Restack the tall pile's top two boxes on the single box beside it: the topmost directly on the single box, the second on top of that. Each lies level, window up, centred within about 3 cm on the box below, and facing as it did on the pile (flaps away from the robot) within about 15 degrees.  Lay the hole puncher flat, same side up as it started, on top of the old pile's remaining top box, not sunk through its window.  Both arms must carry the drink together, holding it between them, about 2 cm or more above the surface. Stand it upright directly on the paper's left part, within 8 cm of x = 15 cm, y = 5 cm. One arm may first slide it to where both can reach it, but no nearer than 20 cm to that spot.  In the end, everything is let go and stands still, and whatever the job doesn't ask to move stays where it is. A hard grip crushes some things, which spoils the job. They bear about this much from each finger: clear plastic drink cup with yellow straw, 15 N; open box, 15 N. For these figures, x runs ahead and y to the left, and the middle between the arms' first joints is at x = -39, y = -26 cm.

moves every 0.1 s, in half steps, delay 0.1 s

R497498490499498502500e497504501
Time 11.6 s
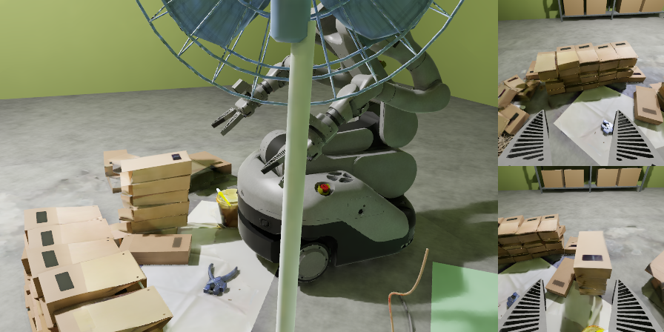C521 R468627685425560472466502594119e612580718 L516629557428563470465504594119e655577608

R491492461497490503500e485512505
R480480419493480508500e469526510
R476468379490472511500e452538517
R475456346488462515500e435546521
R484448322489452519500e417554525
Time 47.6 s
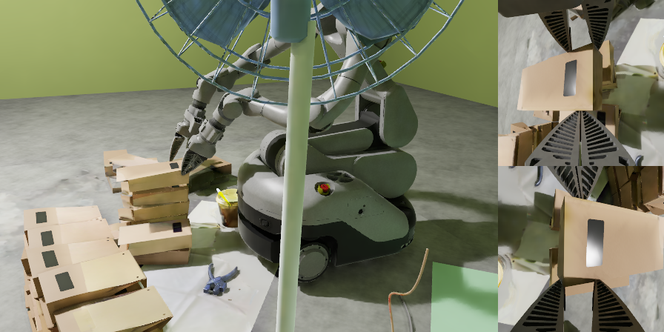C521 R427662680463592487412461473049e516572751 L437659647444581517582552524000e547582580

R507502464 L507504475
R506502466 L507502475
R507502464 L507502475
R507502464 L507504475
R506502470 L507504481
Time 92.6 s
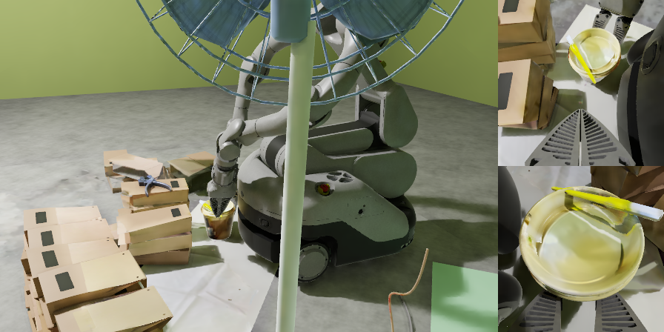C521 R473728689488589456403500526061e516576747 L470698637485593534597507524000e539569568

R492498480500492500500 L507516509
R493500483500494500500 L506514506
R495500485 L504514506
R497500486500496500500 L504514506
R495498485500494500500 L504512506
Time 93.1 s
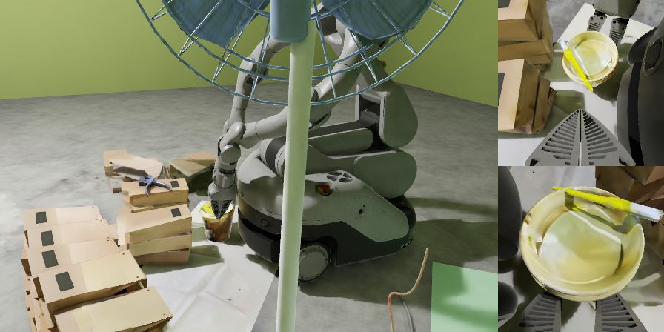C521 R472728685490589455402500522061e515577744 L471701639485593534597507524000e539571570

R495498485 L505512504
R495500485500496500500 L505510504
R496500488 L505510504
R496498488500496500500 L505510504
R496498488 L505510504
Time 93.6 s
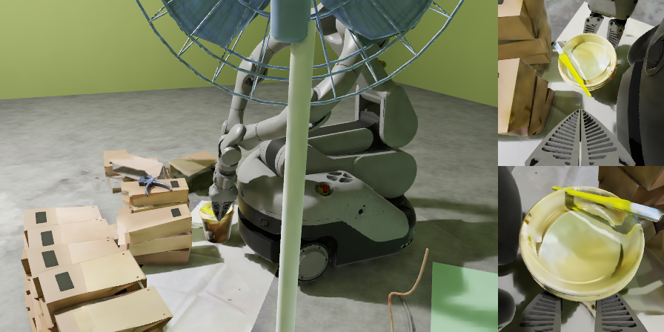C521 R471728683492589455402500519061e514577743 L471703639485593534597507524000e539571571

R496500488500496500500 L505510504
R495500490500496500500 L503510503
R496498488499496502500 L503510503
R496498488499496502500 L505510504
R495498485 L505510504
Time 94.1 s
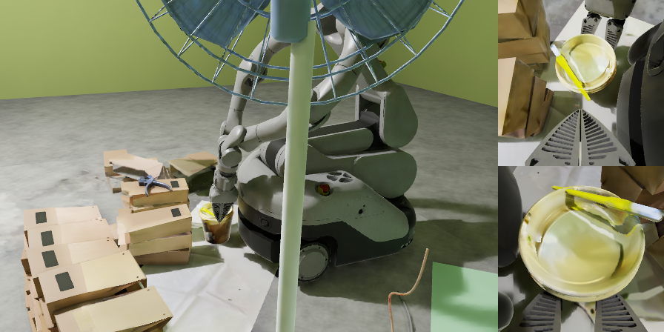C521 R470728681492589455401500517061e513578741 L472705640485593534597507524000e539572573

R495498485500496500500 L505510504
R496498488 L505510504
R496498492 L503508503
L502504501
hold
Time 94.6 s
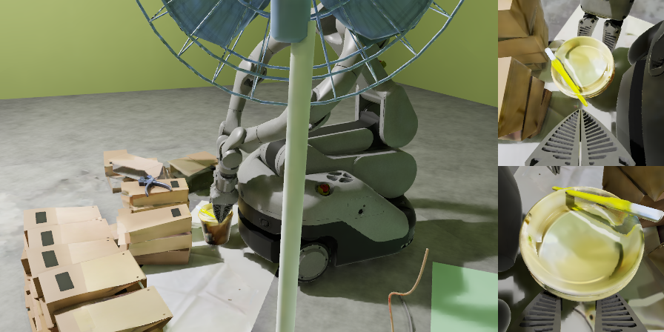C521 R469728679493589455401500515061e513578740 L472706641485593534597507524000e539573574

hold
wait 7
R501494509497500501500 L499506502
R504486518 L499512502
R505482527496500501500 L497514503
R504484531496502501500 L497514503500502500500
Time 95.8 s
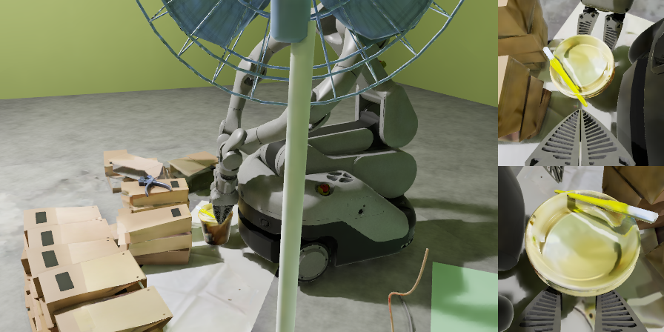C521 R469725681493588453401500515061e513576743 L472708641485593534597507524000e539573575

R507486534496502501500 L497514503
R513488534 L499514504
R513492528498500499500 L499510504
R509486516 L498512506500502500500
R508478507500502500500 L497518509
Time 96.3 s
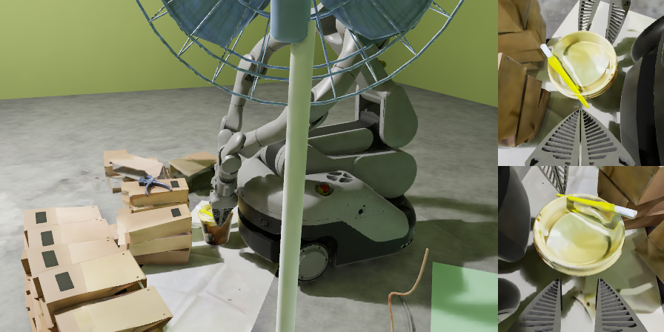C521 R470721685492586450401500515061e514573748 L471711641485593534597507523000e537574580

R504474506 L497520514500502500500
R502472507503504499500 L496518516
R501476509 L497516514500502500500
R498480506 L497514514
R499484504 L496514516
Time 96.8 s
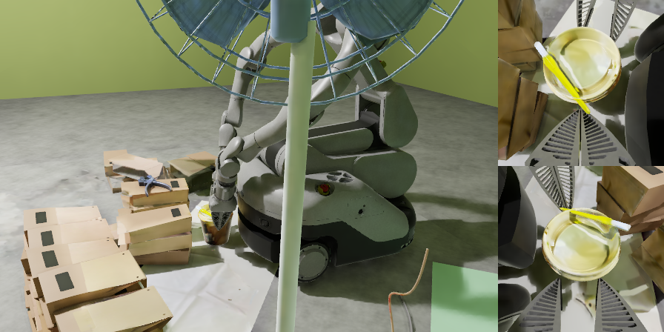C521 R470714684491586450402500517061e513567752 L470716644486593534597507521000e536574587

R500492500 L498508516
R501500498 L498502516
R501502496 L498500512
R503502492 L499500508
R504498495 L500496506
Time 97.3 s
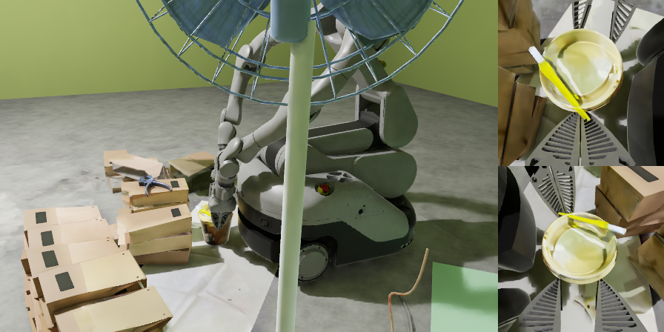C521 R469713683491587451402499518061e512565753 L470717646486593534597507521000e535574592

R506494496 L501490504
R505482498 L500480506
R504474499 L497470508
R503470499 L495464507
R503468499 L495462507
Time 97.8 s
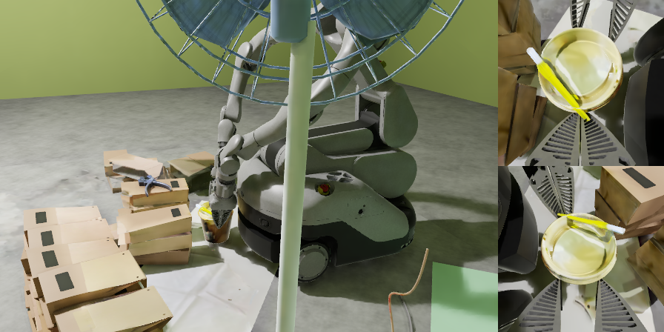C521 R470709682491587451402500518061e512563755 L471713646486593533598508521000e536574587

R503472499 L495466507
R503484499 L494478506
R502496501 L495488507
R504500501 L497490509
R504502501 L497492509
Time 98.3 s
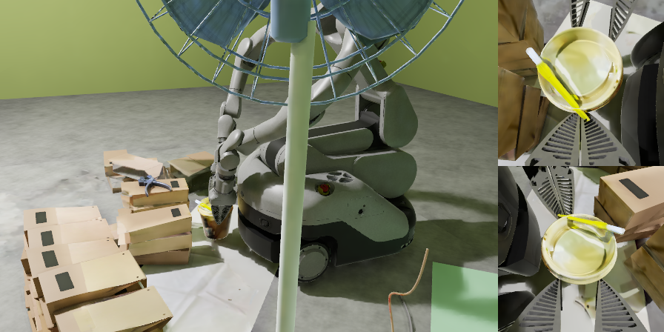C521 R470705682491587451402500518061e512560757 L470710646486593533598508521000e536573583

R504502501 L497492509
R504502501 L497492509
L497494508
L496494505
R503498497 L498496506
